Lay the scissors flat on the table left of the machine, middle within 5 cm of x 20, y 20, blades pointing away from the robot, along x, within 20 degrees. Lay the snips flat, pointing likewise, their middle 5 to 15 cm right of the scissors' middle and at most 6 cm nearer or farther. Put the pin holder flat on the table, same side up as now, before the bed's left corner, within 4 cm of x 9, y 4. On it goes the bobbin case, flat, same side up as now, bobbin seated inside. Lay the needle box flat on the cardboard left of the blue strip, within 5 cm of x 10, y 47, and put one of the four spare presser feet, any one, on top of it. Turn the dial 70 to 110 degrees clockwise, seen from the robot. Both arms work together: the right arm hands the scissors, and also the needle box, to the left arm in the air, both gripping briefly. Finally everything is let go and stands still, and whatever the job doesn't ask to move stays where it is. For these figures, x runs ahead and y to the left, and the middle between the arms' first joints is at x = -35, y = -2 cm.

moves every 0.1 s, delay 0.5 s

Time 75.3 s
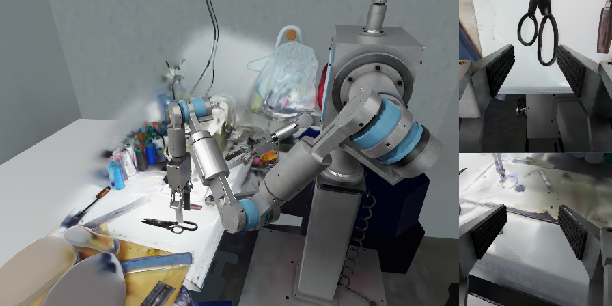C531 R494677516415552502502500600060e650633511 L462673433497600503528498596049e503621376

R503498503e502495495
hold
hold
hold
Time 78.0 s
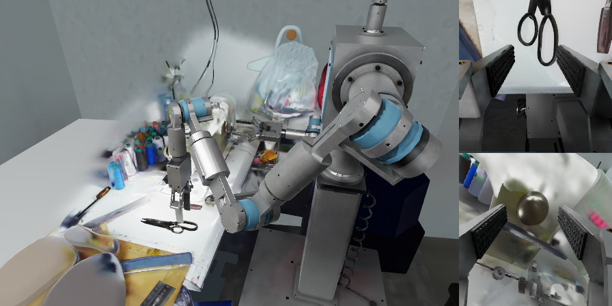C531 R501661570404500529525451583060e652630508 L462673433497600503528498596049e503621376

hold
R500500500500500500495
R500500500500500500495
R500500500500500500492
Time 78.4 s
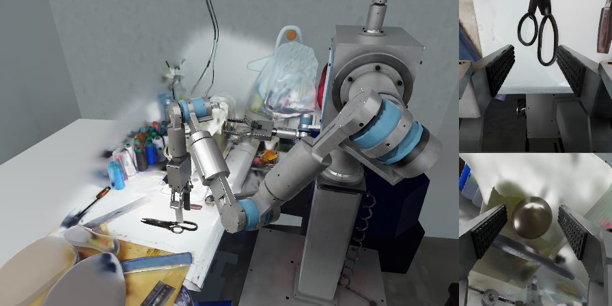C531 R493660573404500529525450583060e645634510 L462673433497600503528498596049e503621376

R500500500500500500492
R500500500500500500492
R500500500500500500492
R500500500500500500492
R500500500500500500492
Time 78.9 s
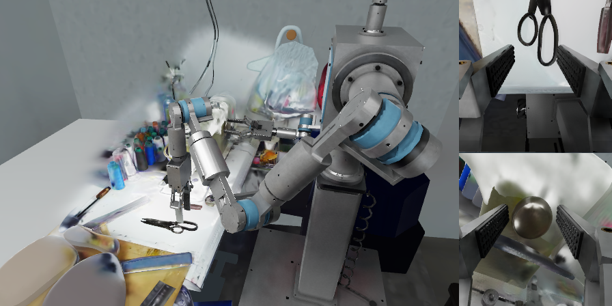C531 R493660573404500529525450583055e645634510 L462673433497600503528498596049e503621376

R500500500500500500495
R500500500500500500495
R500500500500500500506
hold
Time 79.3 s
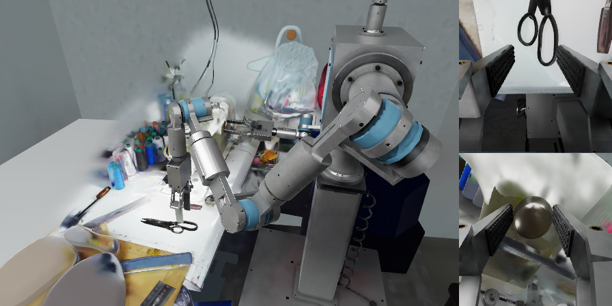C531 R493660572404500529525450583047e645634510 L462673433497600503528498596049e503621376

hold
hold
Re501501502
R500500500497500501500e501501502
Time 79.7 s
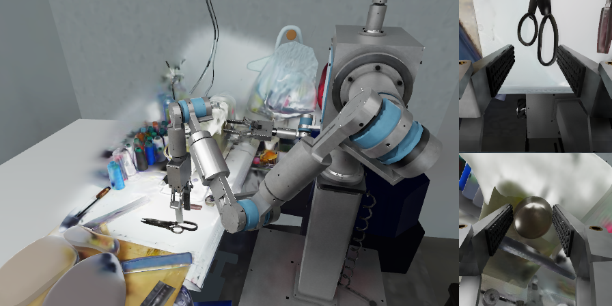C531 R493660572404500529525450583047e645634510 L462673433497600503528498596049e503621376

R500500500493500502500e500500500
R500500501490500503500e500500500
R500500501488500504500e500500500
R500500501485500504500e500500500
R500501501483500505500e500500500
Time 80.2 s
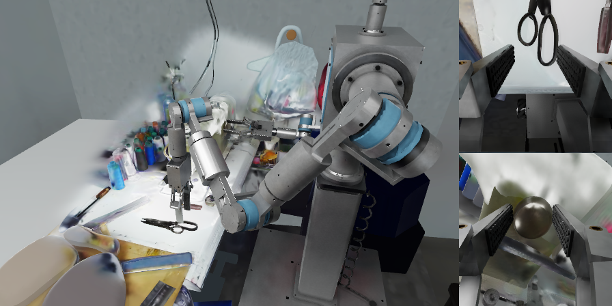C531 R493660572404500529525451584047e645634510 L462673433497600503528498596049e503621376

R501501501482500505500e499500500
R501500501479500506500e500500500
R500501502479500506500e499500500
R500501502478500506500e499500500
